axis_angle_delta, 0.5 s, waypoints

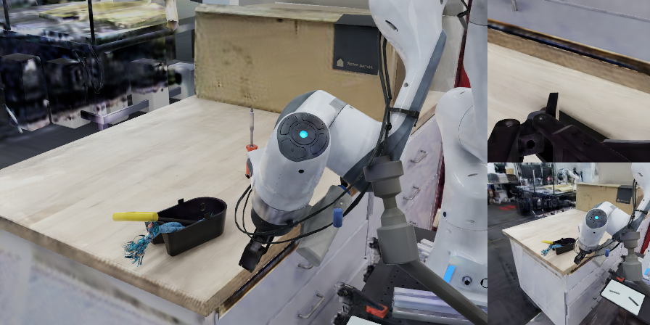R 310 316 81, 38 -42 -82, 7 90 -43, 88. Camera -87 1115 620, 44 -81 -39, -88 -48 0

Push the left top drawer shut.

done
